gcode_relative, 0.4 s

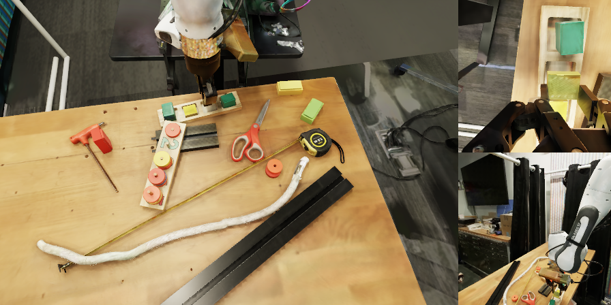R 418 42 56, -1 -1 -100, 95 32 -1, 33. Camera 864 103 642, -45 0 -89, -2 100 1

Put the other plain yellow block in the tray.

G91 G1 X-0.1 Y-0.9 Z-11.9 A0.0 B0.0 C0.0 S0.0
